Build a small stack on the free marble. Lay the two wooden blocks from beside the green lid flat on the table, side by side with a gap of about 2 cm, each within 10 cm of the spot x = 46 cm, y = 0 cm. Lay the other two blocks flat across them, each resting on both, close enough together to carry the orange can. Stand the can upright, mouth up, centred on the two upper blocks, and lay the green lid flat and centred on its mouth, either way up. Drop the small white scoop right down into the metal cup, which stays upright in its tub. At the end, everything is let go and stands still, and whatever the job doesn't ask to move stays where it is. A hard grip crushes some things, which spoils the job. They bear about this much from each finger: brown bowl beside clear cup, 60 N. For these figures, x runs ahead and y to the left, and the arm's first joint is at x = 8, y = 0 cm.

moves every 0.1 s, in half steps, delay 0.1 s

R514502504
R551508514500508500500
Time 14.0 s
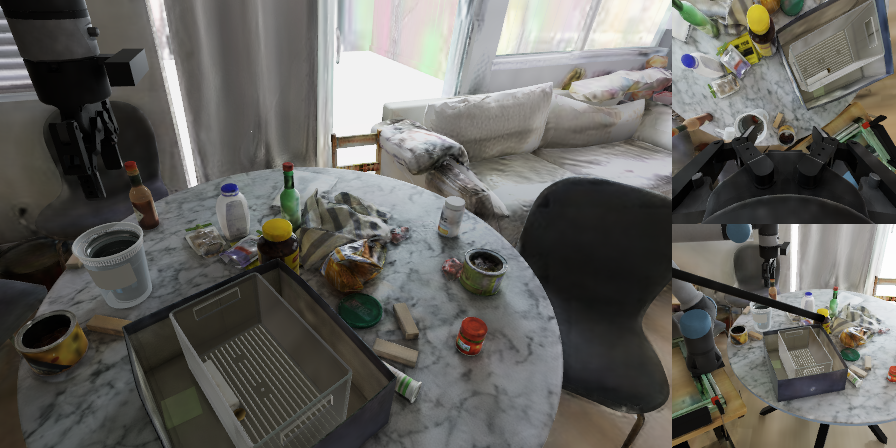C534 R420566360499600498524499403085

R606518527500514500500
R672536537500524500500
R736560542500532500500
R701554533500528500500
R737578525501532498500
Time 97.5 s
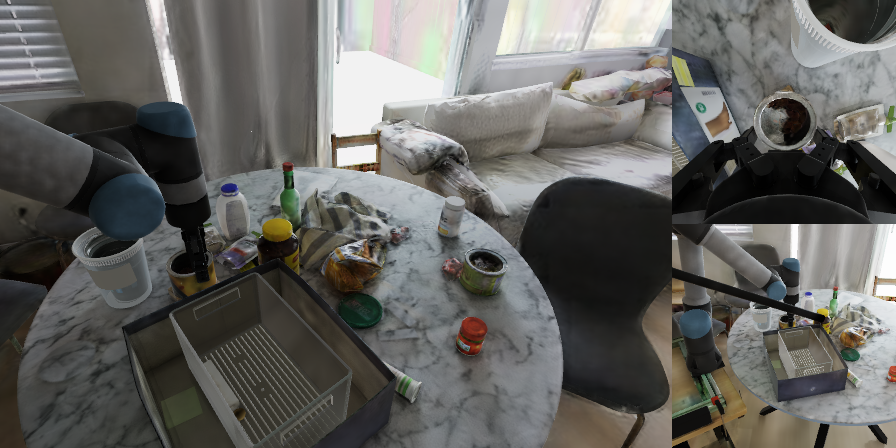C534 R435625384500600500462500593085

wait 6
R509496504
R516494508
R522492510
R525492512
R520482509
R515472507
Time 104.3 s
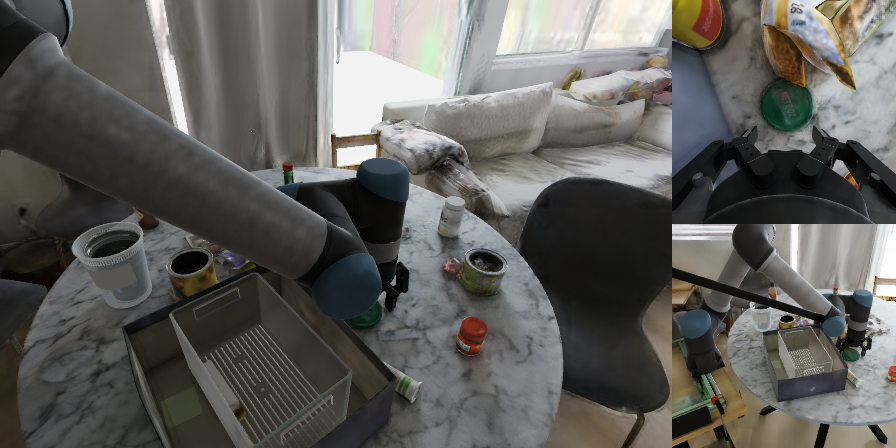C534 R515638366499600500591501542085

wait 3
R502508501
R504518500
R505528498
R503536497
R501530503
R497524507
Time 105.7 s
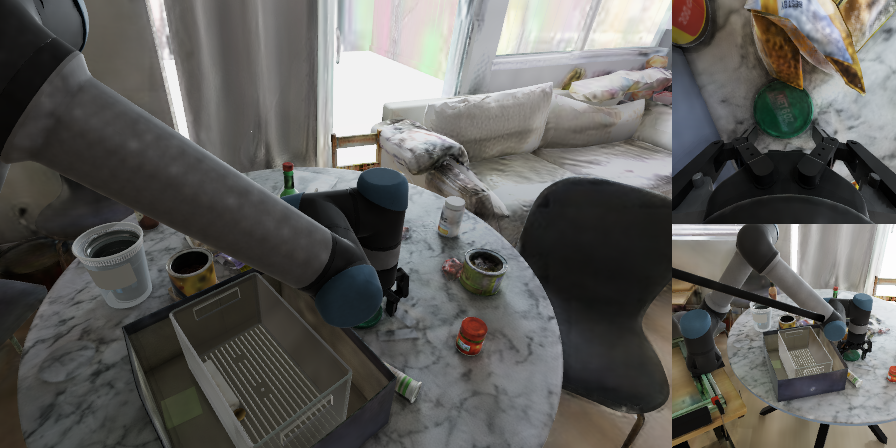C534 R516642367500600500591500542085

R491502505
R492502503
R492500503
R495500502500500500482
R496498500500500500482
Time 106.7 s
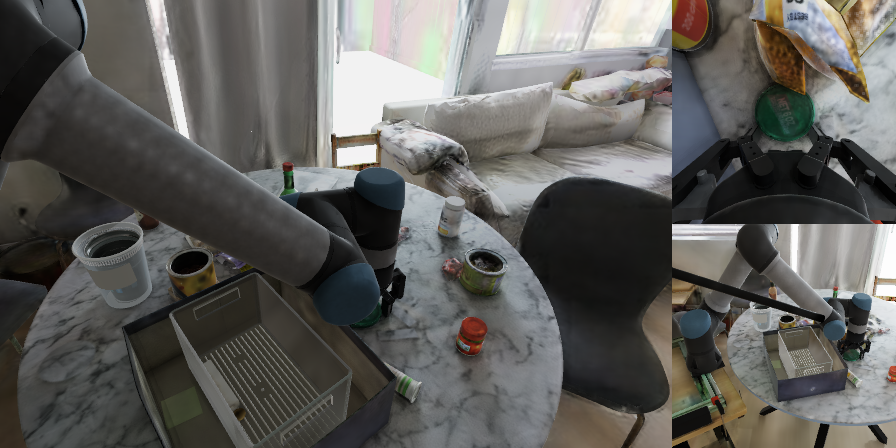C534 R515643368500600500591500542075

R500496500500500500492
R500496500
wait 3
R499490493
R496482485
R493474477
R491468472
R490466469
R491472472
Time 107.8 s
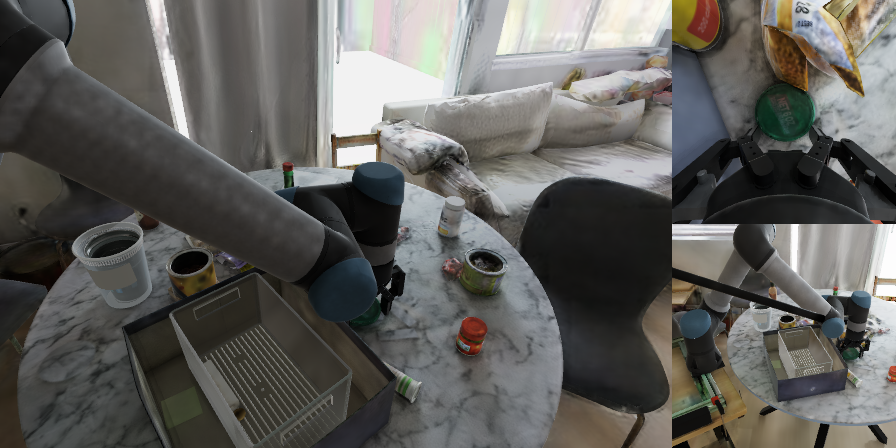C534 R514639366500600500591500542075

R500470476
R507468481
R514464484
R519460487
R523456488
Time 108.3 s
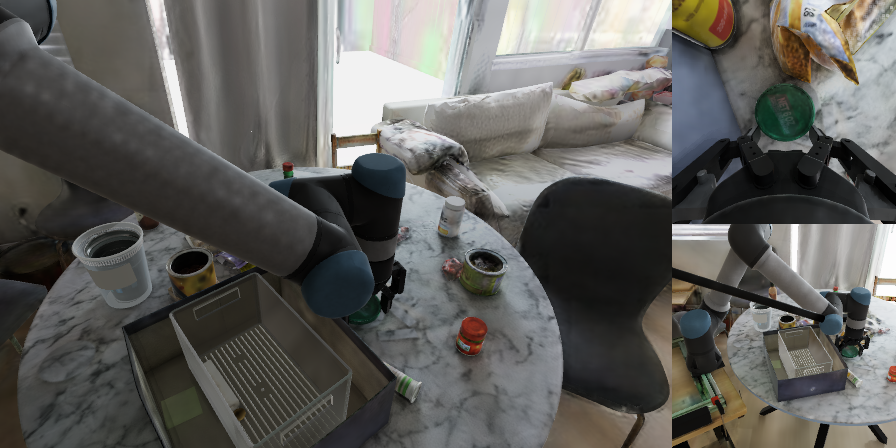C534 R514635363499600500591501542075

R526456488
R522466490
R517476492
R511486494
R509492495
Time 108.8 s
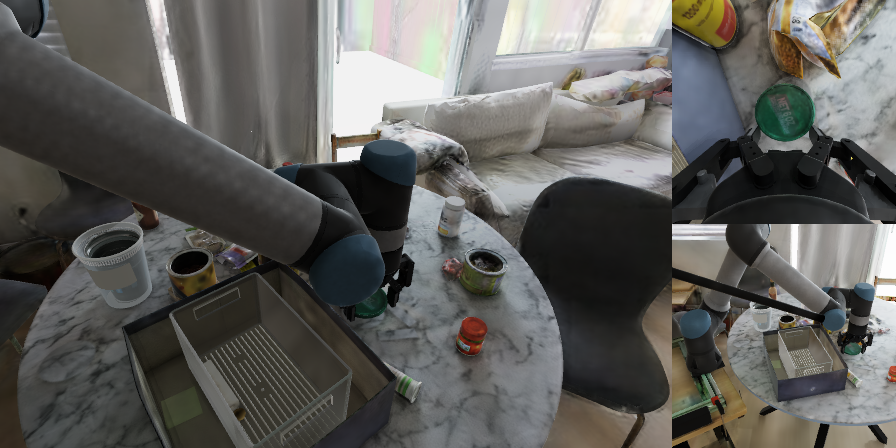C534 R516629362499600500591501542075

R508494497
R506496496
R505498498
hold
hold
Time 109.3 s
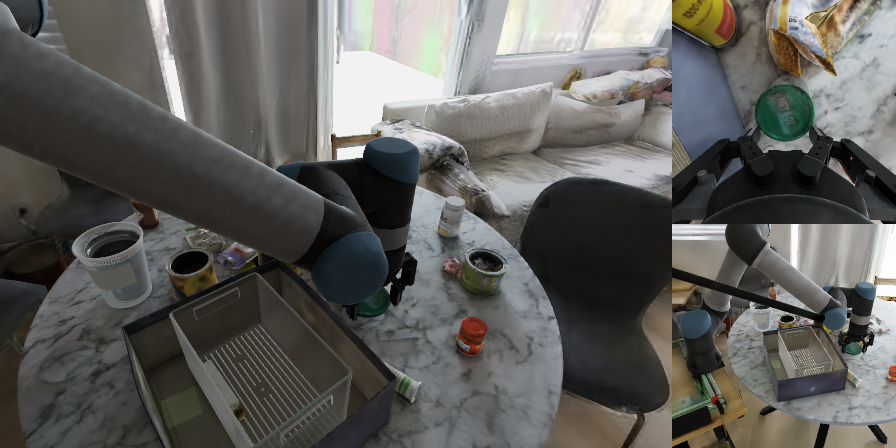C534 R517628362500600500591500542075

hold
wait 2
R490488502500494500490
R468450507500480500490
R433396516500462500490
R389340522500440500490
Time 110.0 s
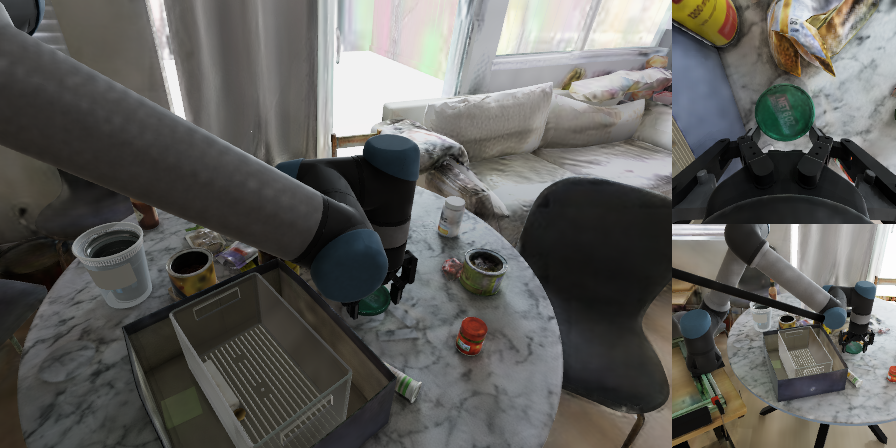C534 R517626362500600500589500545075

R346296524500420500490
R366332518500432500490
R340320513500422500490
R321322506500418500490
R352362502499436502490
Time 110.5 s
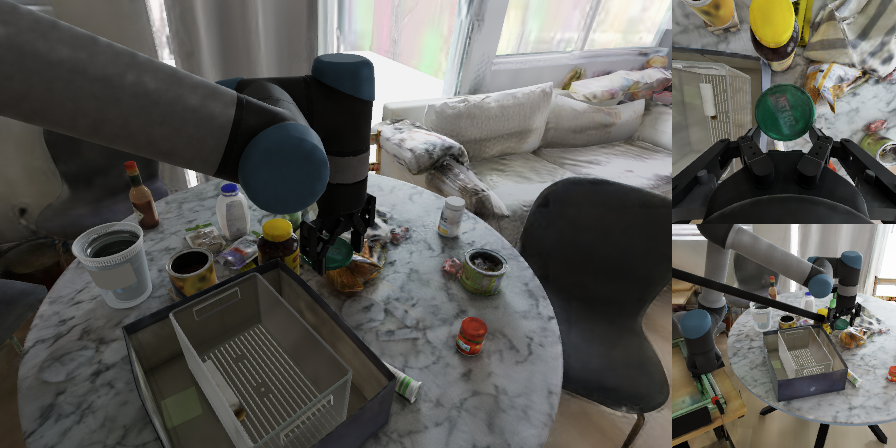C534 R499600365500600500569500572075

R341364497499434502490
R349384494499438502490
R371406494499448502490
R404436493500462500490
R438464496500476500490
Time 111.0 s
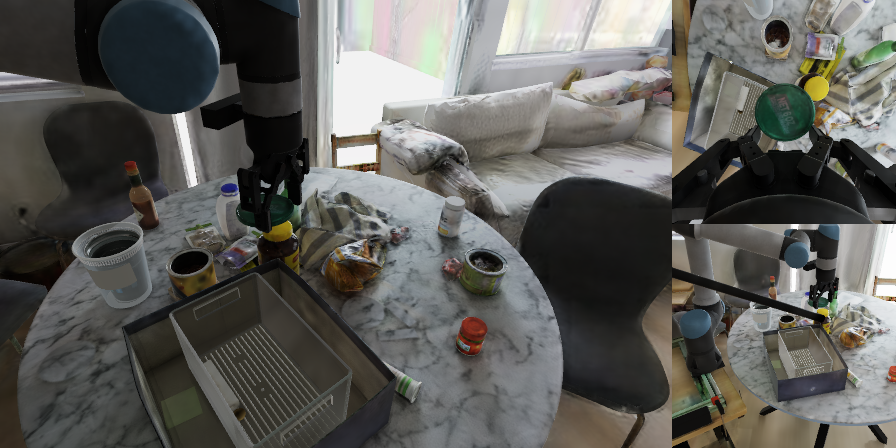C534 R477580364500600500541500591075

R464484497500488500490
R480494500499494502490
R487500500
R491502500
R493502501
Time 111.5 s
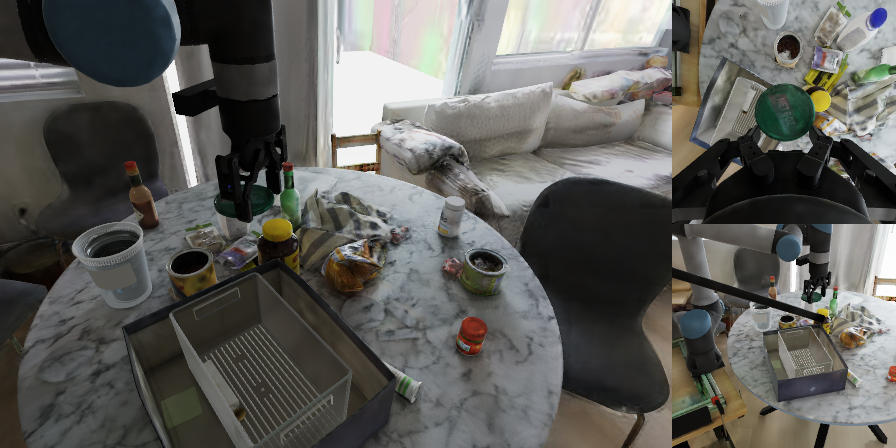C534 R472576364500600500535500594075

R497502501
hold
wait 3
R491520511
R460568539
R413632570
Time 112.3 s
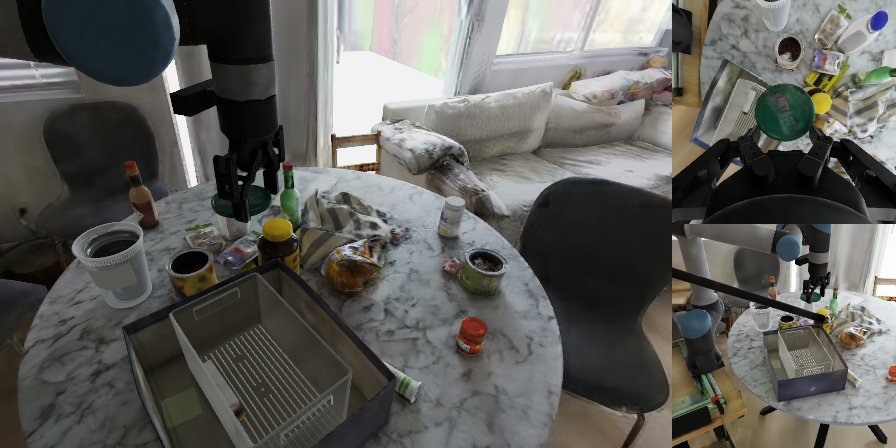C534 R471576364500600500534500594075

R358692593
R374668579
R341684574
R332676559
R346652544
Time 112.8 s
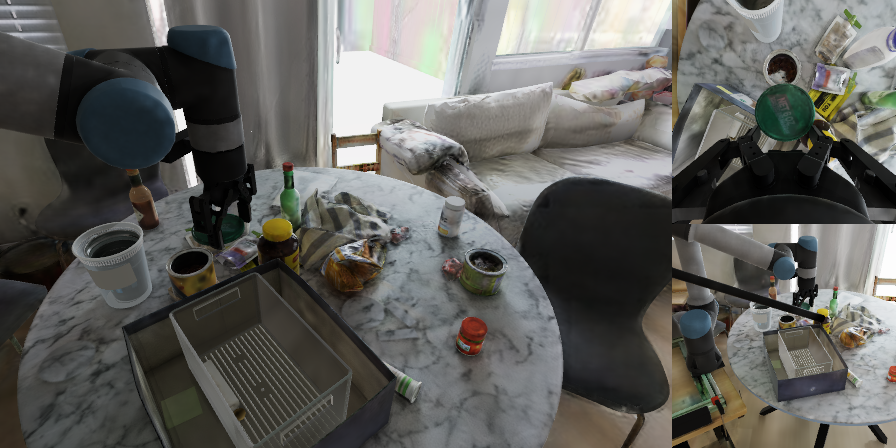C534 R453600376500600500534500594075

R385610526
R425568514
R460536506
R481518502
R492508503
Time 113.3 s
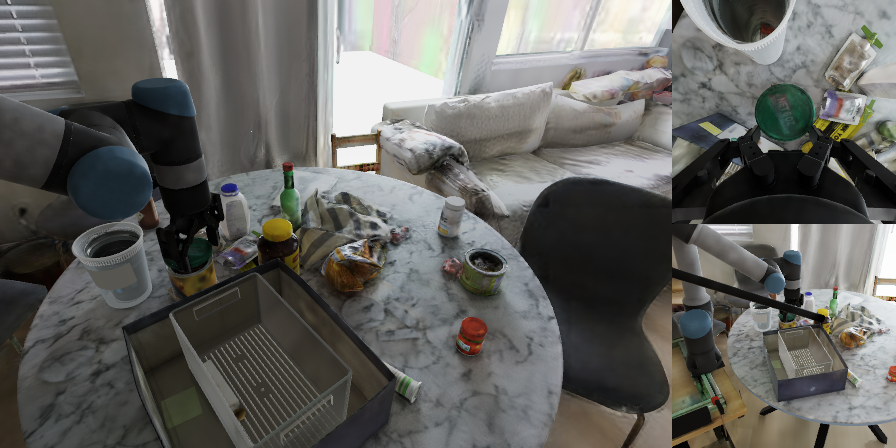C534 R437615380500600500534500594075

R497504501
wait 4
R502504501
R502510501
R502516501
R500520500
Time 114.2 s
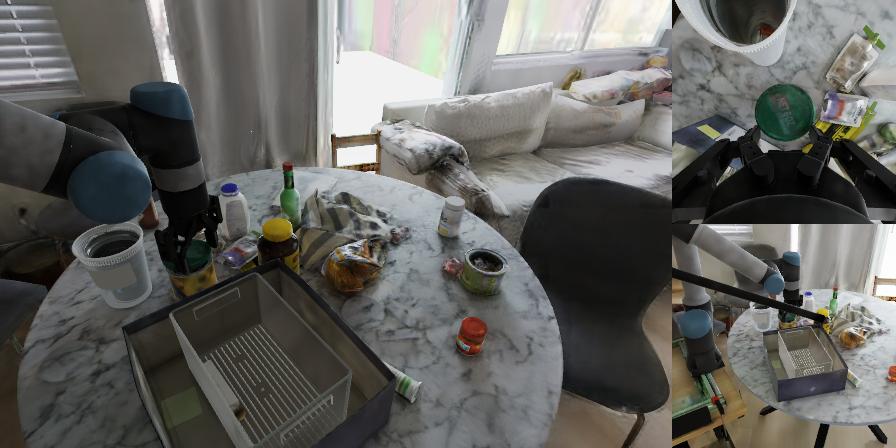C534 R436617380500600500534500594075

R500516500
R500510500
R500506500500500500514
R500502500500500500510
R500502500500500500510
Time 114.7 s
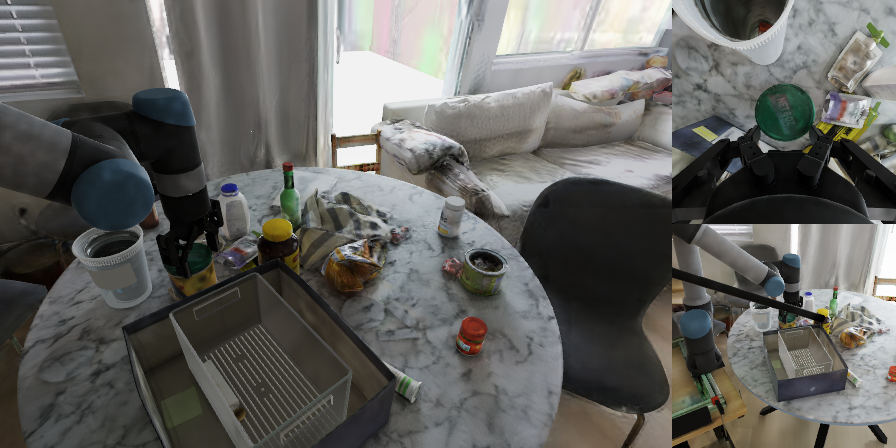C534 R436619380500600500534500594075

R500500500500500500510
R500500500500500500510
hold
hold
hold
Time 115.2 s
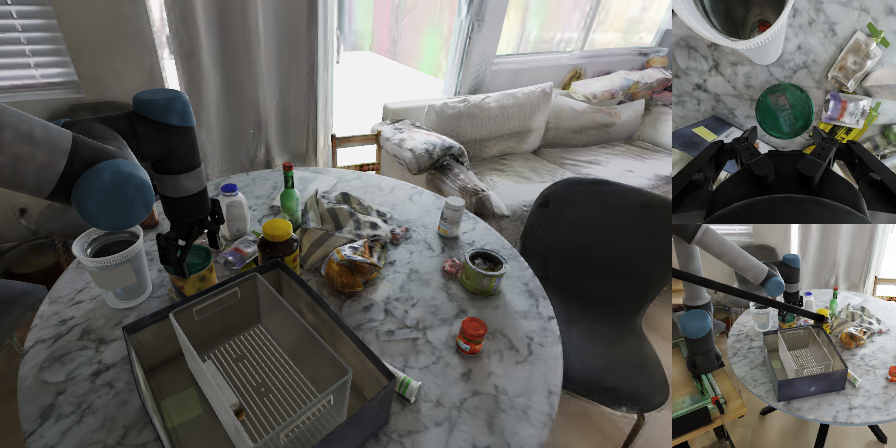C534 R436619380500600500534500594085

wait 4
R509496495
R519492493
R519480493
R518468495
R512458497
R509450500
R507454499
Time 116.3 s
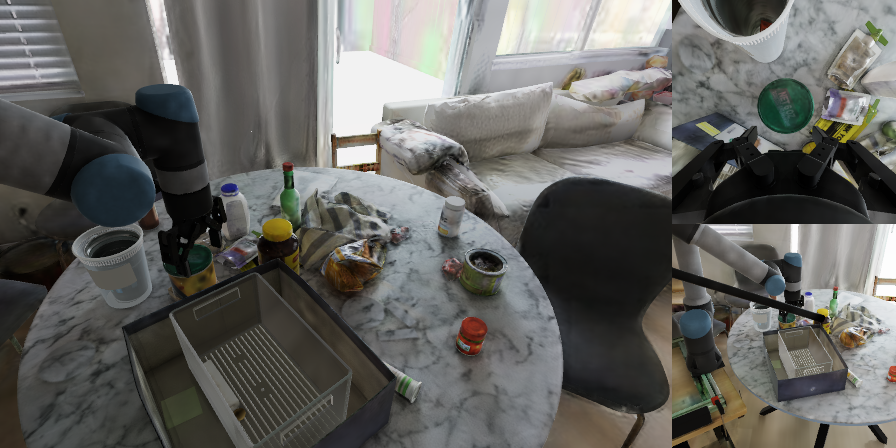C534 R438617379499600500534501594085

R501454503501500498460
R496454505501500498460
R490452508501500498460
R486452511
R489460510501500498460
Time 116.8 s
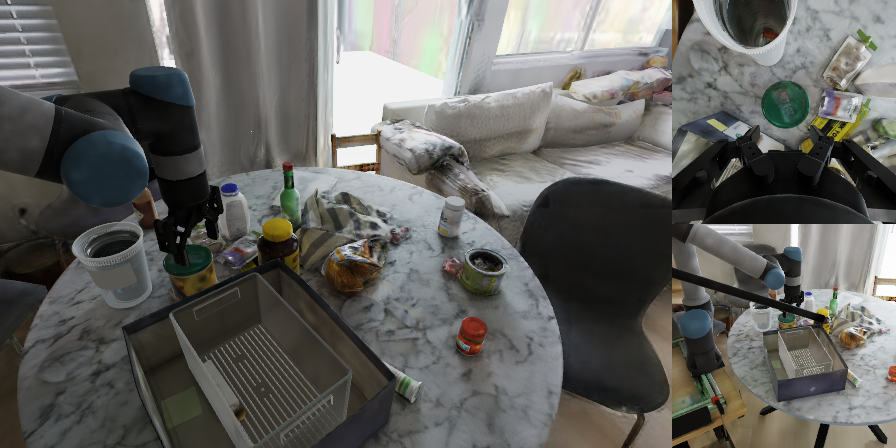C534 R437610379499600500534501594070

R492470507501500498469
R497478505501500498483
R500486504501500498487
R501488503501500498491
R501492503
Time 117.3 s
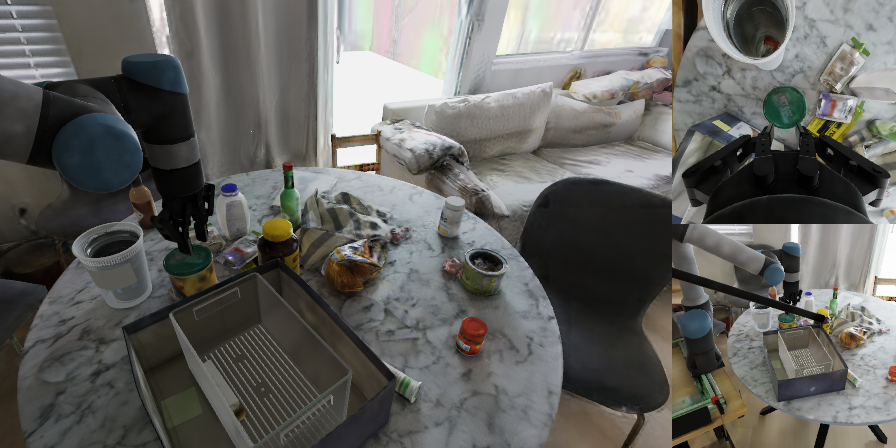C534 R436607380499600500534501594033

R502492501
R502494501
hold
hold
hold
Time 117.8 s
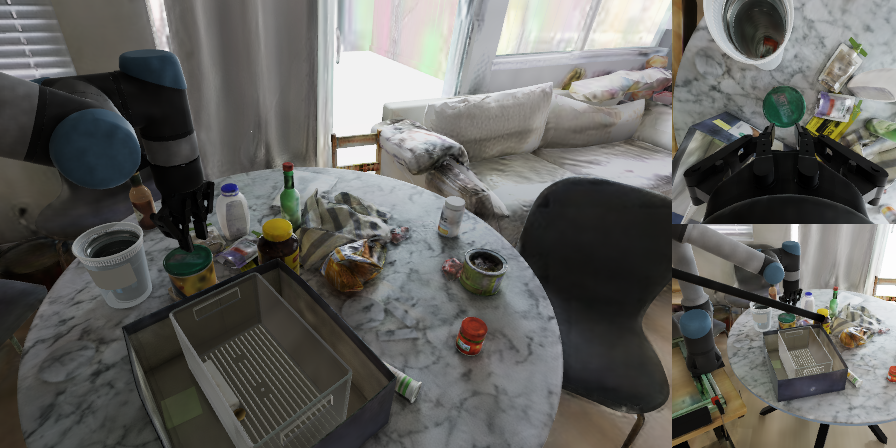C534 R436606380500600500534500594032

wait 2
R497504503500496500500
R488506517500486500500
R473512536500468500500
R455518559499448502500
R434524582499426502500
R411532602500408500500
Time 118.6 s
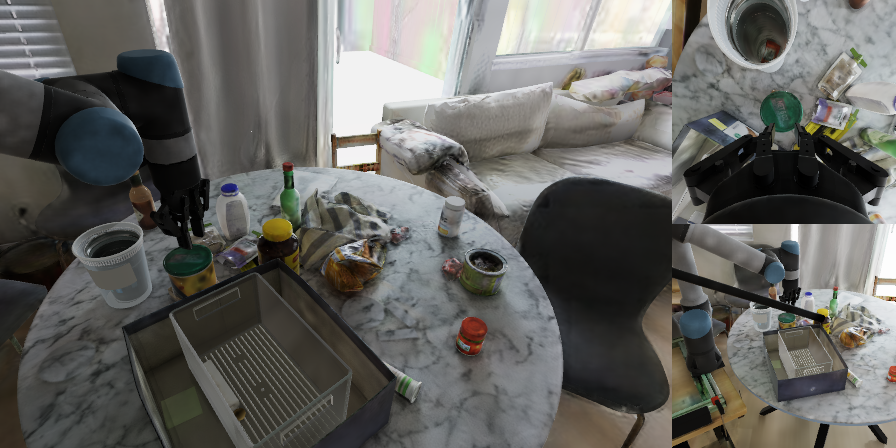C534 R433606384500600500523500597032

R388538616500390500500
R365544627500376500500
R343548631500366500500
R326552629500360500500
R312556623500358500500
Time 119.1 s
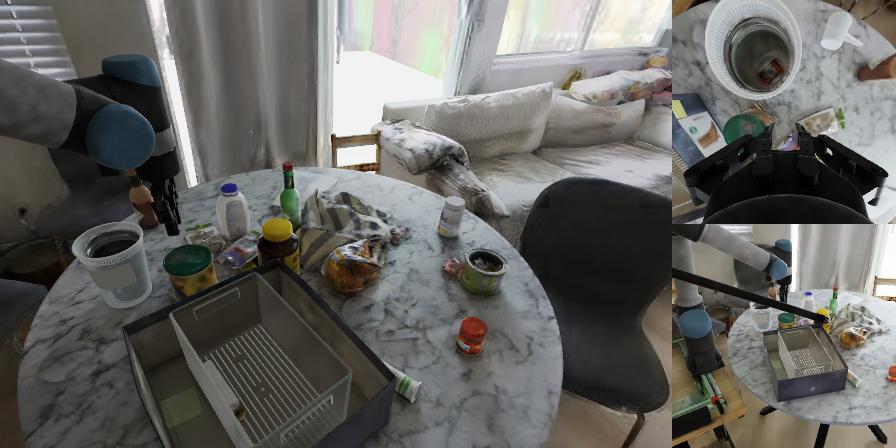C534 R416612401500600500467500594032

R303558612500358500500
R298558599500362500500
R303558584500370500500
R314554569500382500500
R334548554500396500500
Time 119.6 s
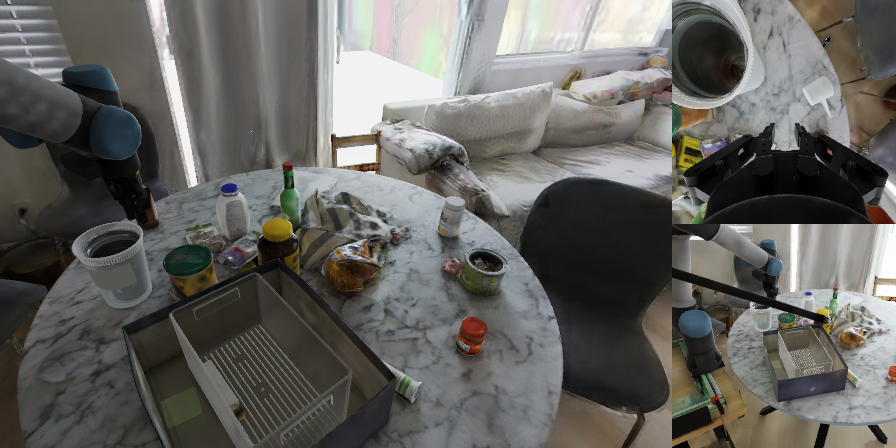C534 R388620418500600500413500549032

R362542538500416500500
R398532526500438500500
R433522516500460500500
R461514508499476502500
R480508504499488502500
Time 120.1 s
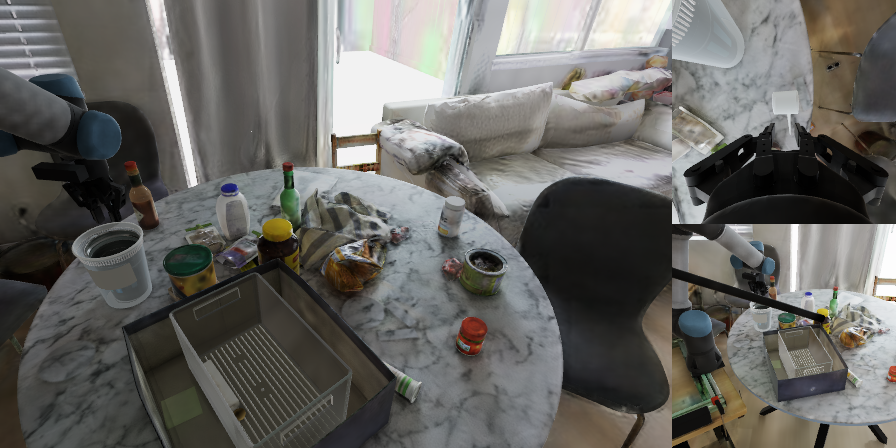C534 R369625423500600500401500511032

R490506502
R495506502
R497506501
R497504501
hold
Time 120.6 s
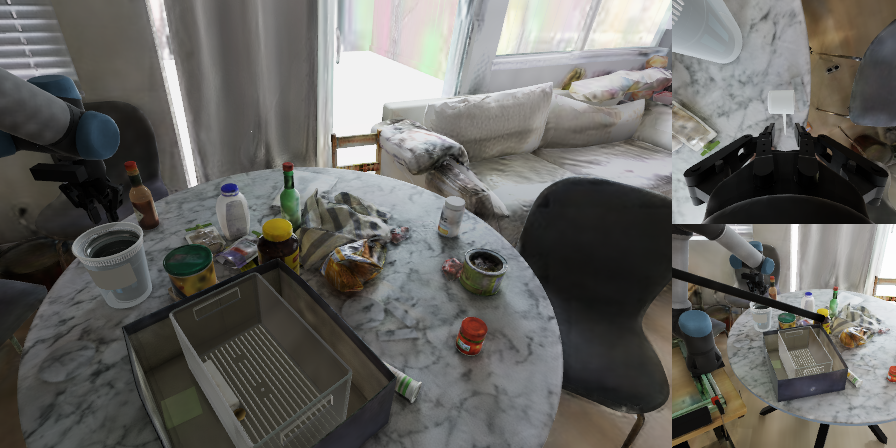C534 R367625424500600500400500506032

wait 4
R501510498
R501522498
R501532498501498498500
R501542498
R501534498
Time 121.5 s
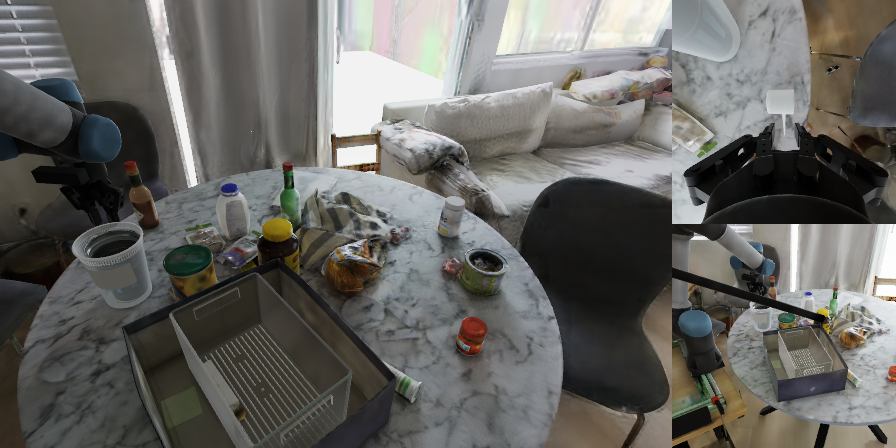C534 R367627424499600500400499506032

R502536496
R502534496498498499500
R502532496
R502532496
R502532496500496500500
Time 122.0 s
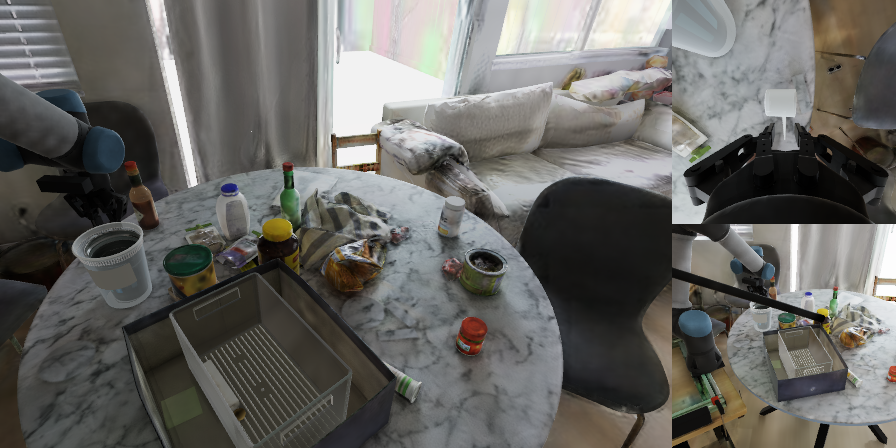C534 R367632424500600500400500505032

R502530496
R500526496
R500524496
R500524496
R502522496
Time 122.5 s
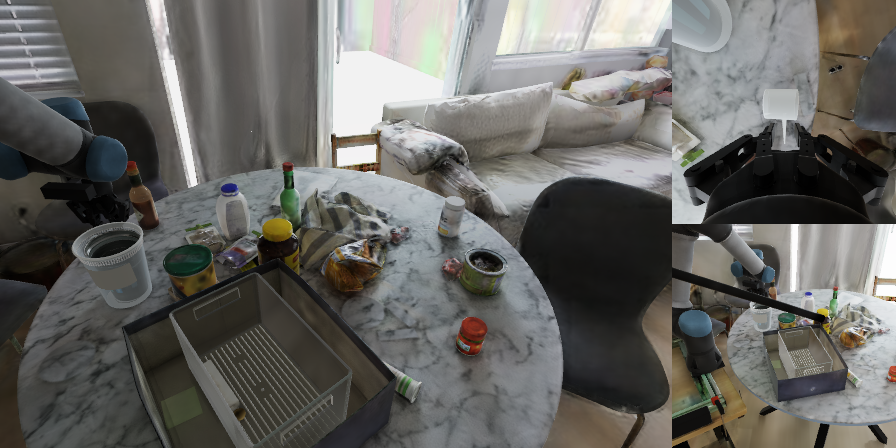C534 R367636424500600500400500503032

R502516496
R502512496
R502508496498500499468
R500506496498500499468
R500504496498500499468
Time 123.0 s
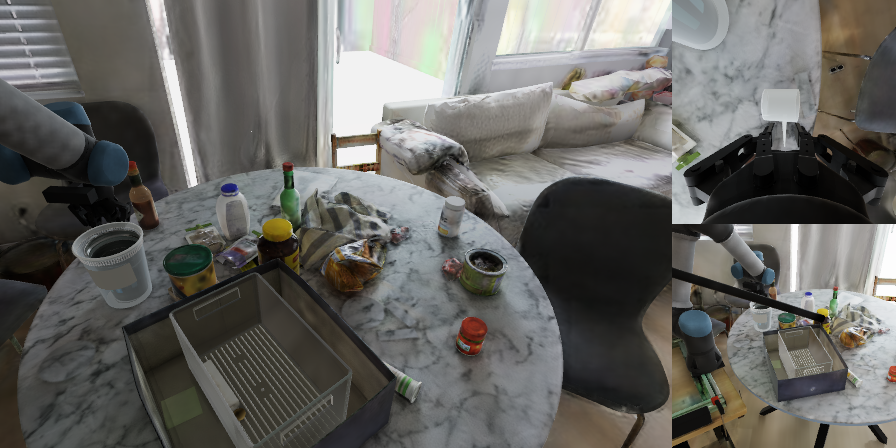C534 R367638424500600500400500503032

R502502496
R502502496500500500476
R502502496500500500490
R501500498500500500495
R501500498500500500495
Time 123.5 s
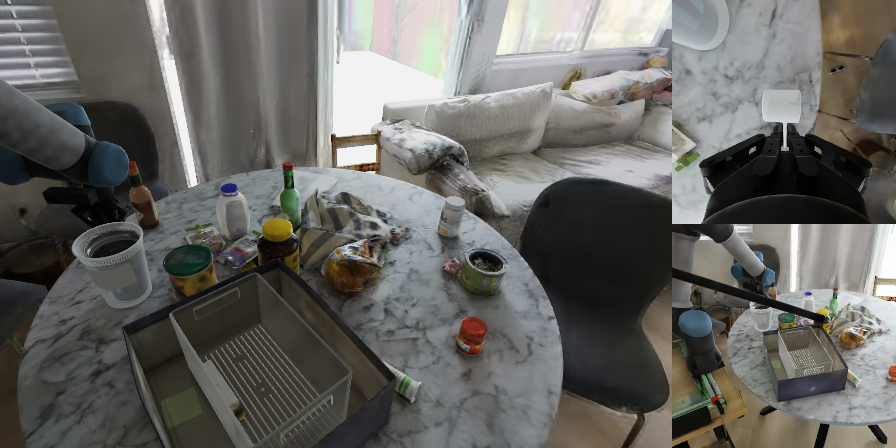C534 R367638424500600500400500503005

R501500498500500500495
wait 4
R501488498
R499476497
R499464497
R501464498
R501468503
R502476505
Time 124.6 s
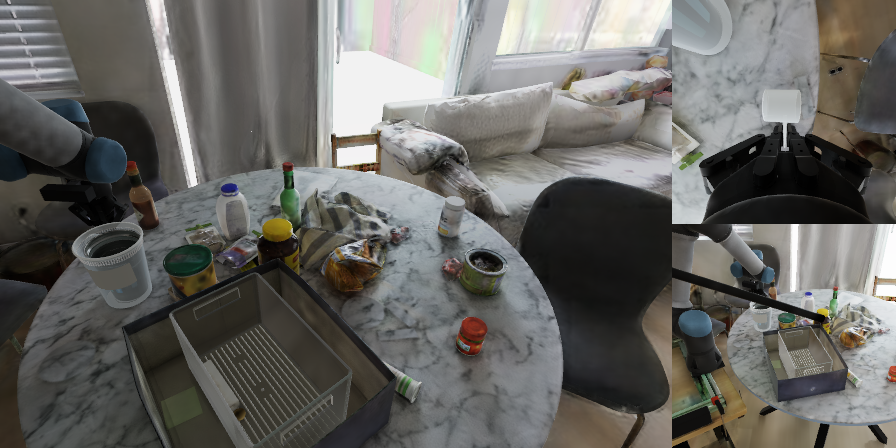C534 R367636423500600499400500503005

R502482505
R502486505
R502488505
R502490505
R502492505
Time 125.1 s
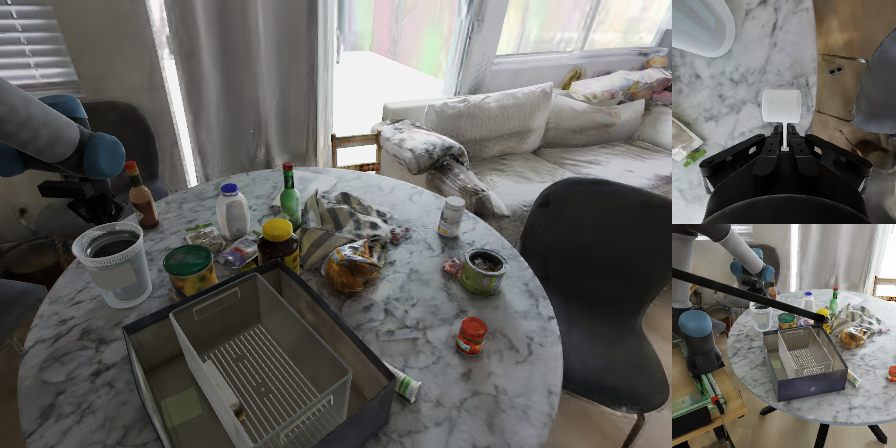C534 R367634423500600499400500503005

R502496505
hold
hold
hold
hold
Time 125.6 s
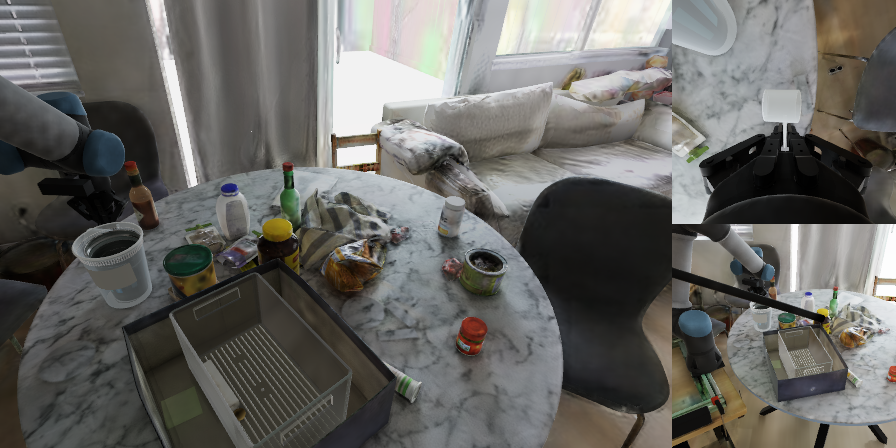C534 R367633424500600500400500503005

R499504497
R499504497
R499504497
R499504497
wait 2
R509490495502506496495
R531456490508518486495
R565404479521538472495
R600346464538560456495
R630294443554582445495
R609326449546568453495
R617302428557580452495
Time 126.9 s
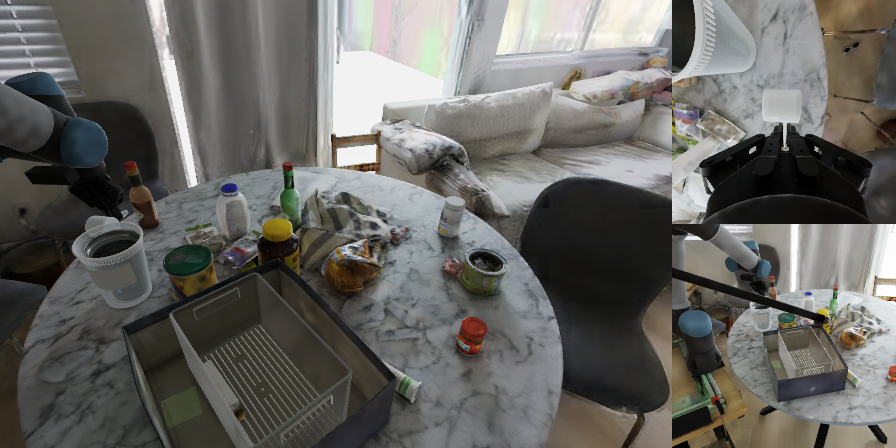C534 R377618420517598511404514525005

R617292408564584452495
R591332421554568463495
R591328407559570463495
R578344406557564467495
R563370416549554474495
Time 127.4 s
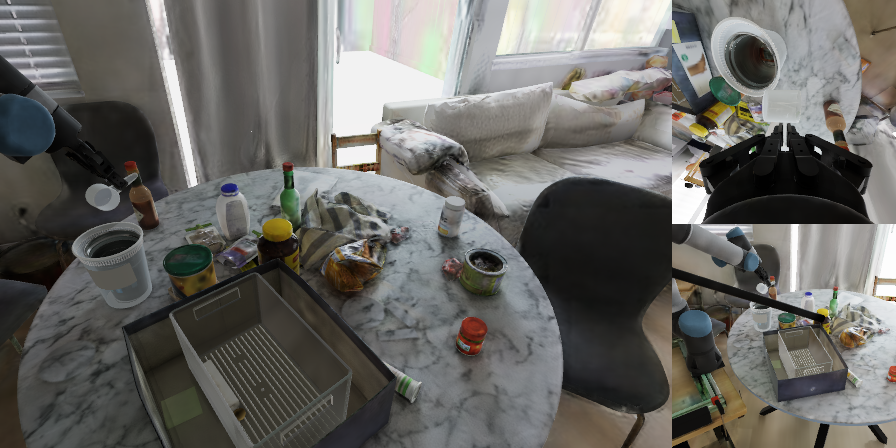C534 R393591409545585525426520564005

R544406437537540482495
R527440460523524488495
R514468478514514493495
R508482488506506496495
R503490495
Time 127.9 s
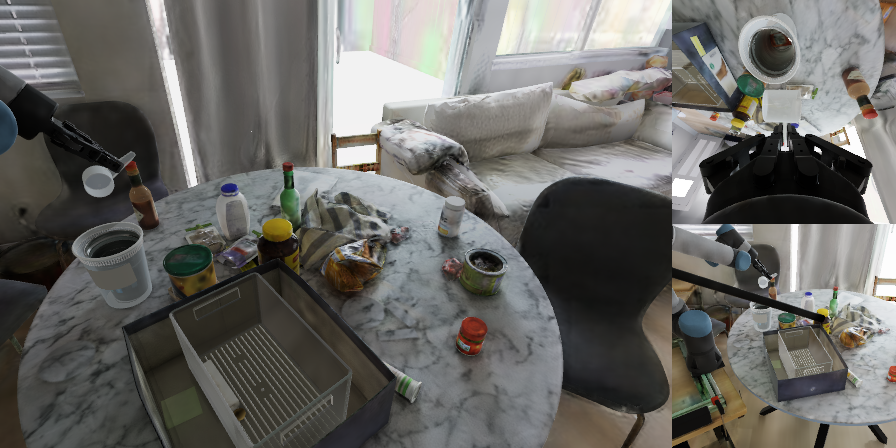C534 R399578400558576529442514580005

R502494496
R501496498
hold
hold
hold
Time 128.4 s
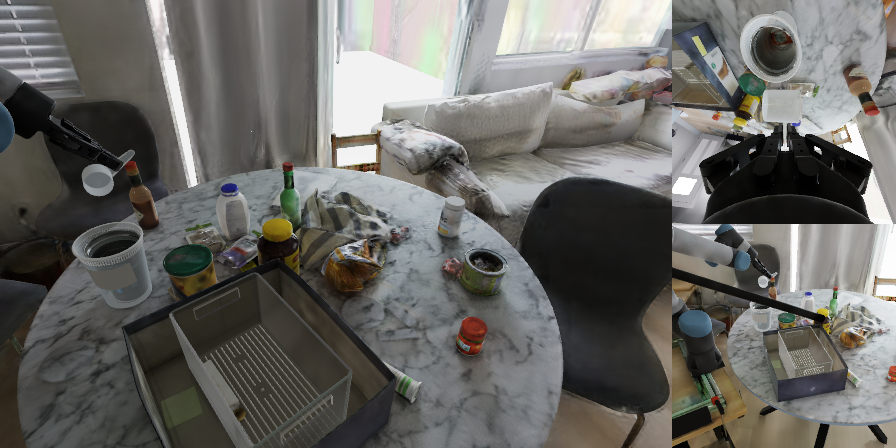C534 R400577400559575529443513581005

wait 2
R501512498503504499495
R503542488508516493495
R504580473517532486495
R501610450528546478495
R498622428536554470495
R493612415539554467495
R493586420535544472495
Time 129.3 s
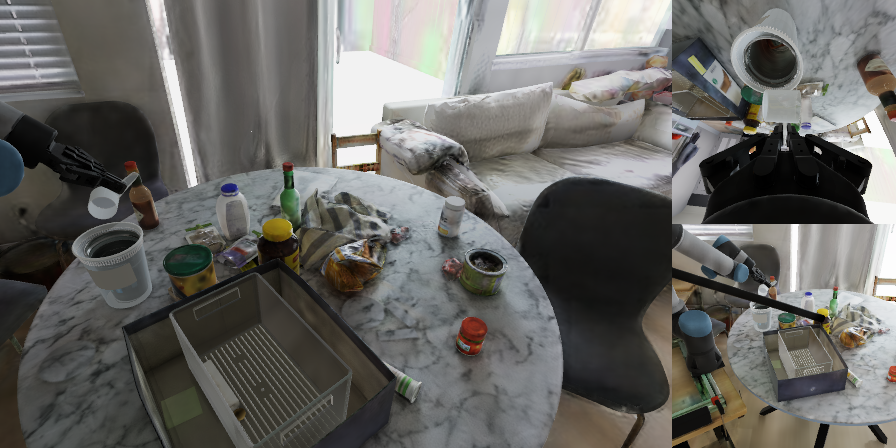C534 R401589395570567525459509591005

R493556439524530480495
R496532461517516488495
R497518479510508493495
R498510490503504497495
R497506497
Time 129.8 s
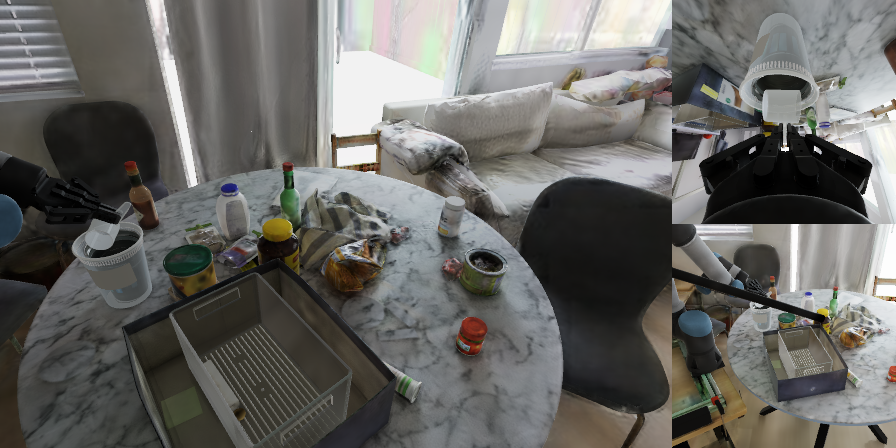C534 R400597387580557522473501596005

R498504499
hold
hold
hold
hold
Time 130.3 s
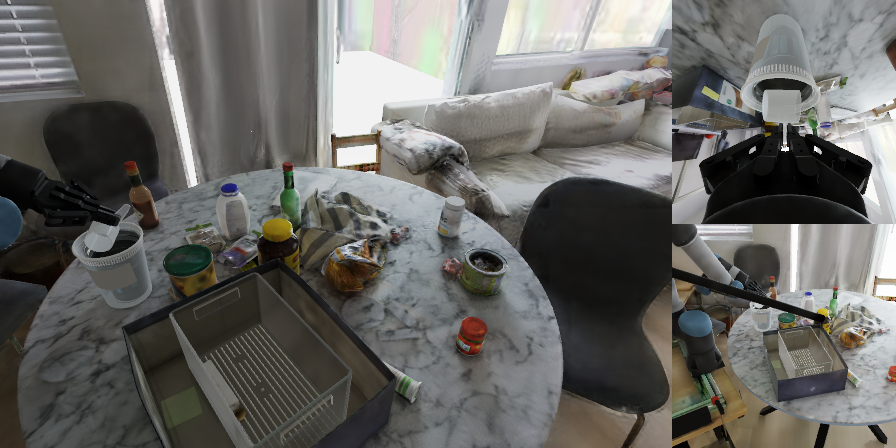C534 R400598386580556521474500597005

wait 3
R499510502
R499522502
R499532502
R500542500
R500546500
R499548497
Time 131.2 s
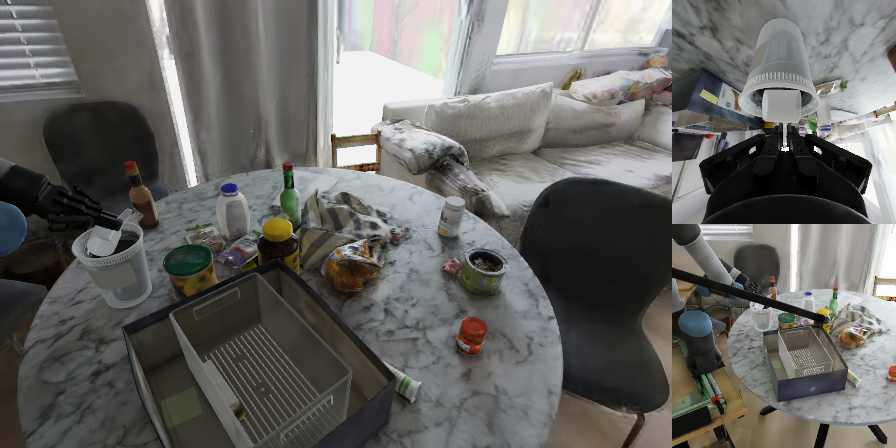C534 R400601386580556521474500597005

R499538497500500500517
R499526497500500500517
R499516497500500500517
R499508497500500500517
R499504497500500500513
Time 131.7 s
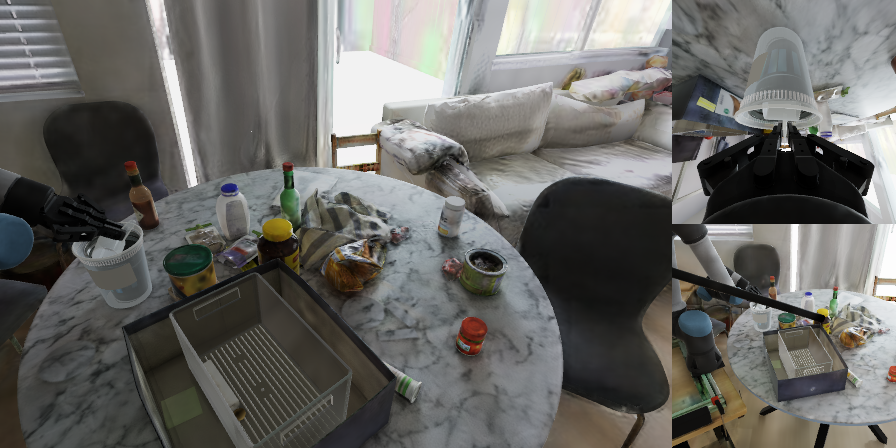C534 R400606386580556521474500597016

hold
hold
hold
hold
hold
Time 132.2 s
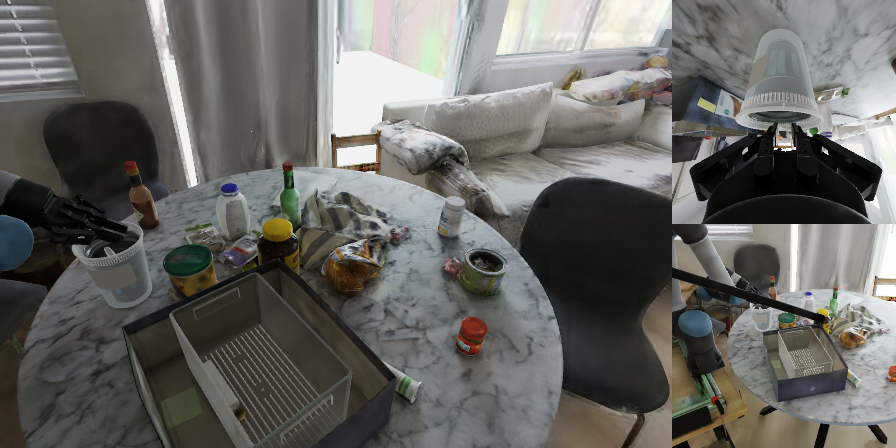C534 R400607386580556521474500597022

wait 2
R502488501
R502476501
R502464501
R501454503
R501450503
R501446503
R501446503
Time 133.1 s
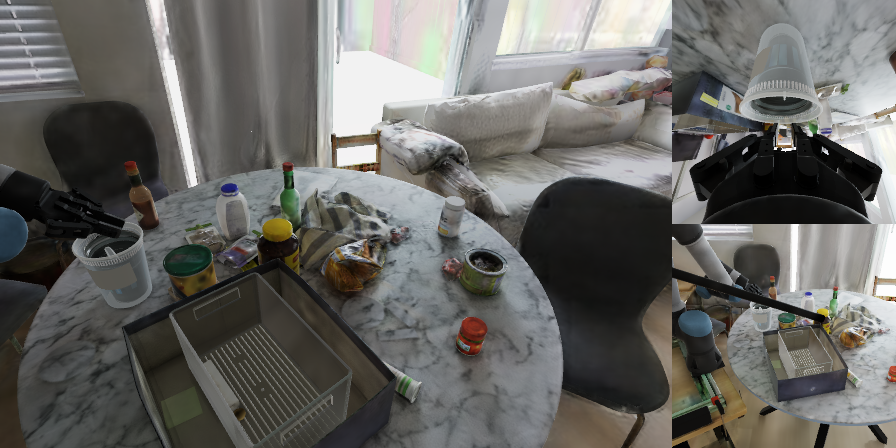C534 R399602386580556521474501597022

R501444503
R501444503503500499540
R501444503503500499540
R501444503503500499540
R501444503502500501540
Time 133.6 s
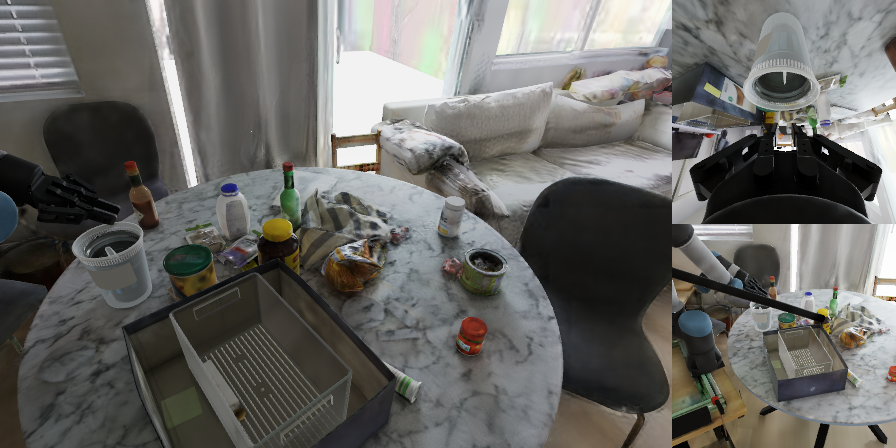C534 R400595386580556521474501597026

R501450503502500501540
R501462503500500500540
R501474503500500500527
R501484503500500500523
R501490503500500500519
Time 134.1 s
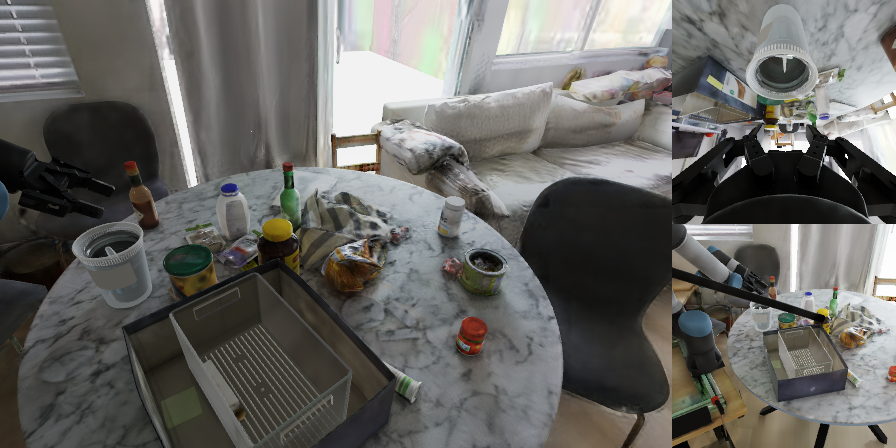C534 R399589386580556521474501597071

R501492503502500501509
R501494503
R501496503
hold
hold
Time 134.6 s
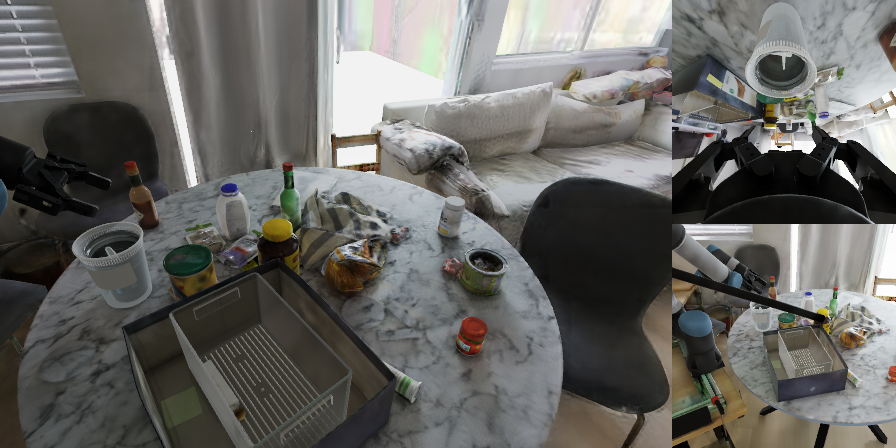C534 R399588386580556521474500597085

hold
hold
hold
hold
hold
